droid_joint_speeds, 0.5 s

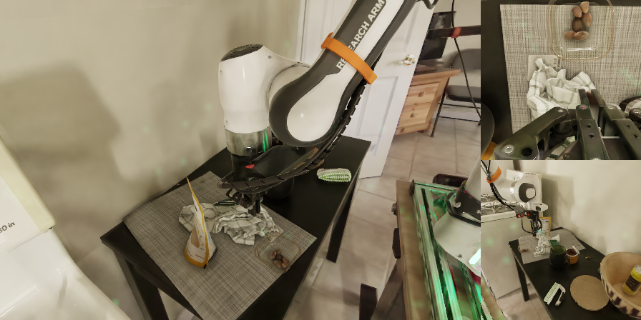R joints 11 9 8 -138 -4 145 44, 459 160 122, -4 -2 -100, 37 93 -3, 10. Camera 282 573 542, 38 -76 -54, -91 -42 -4

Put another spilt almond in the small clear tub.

[0.12, 0.13, 0.01, -0.12, -0.09, 0.26, 0.30, 1.00]
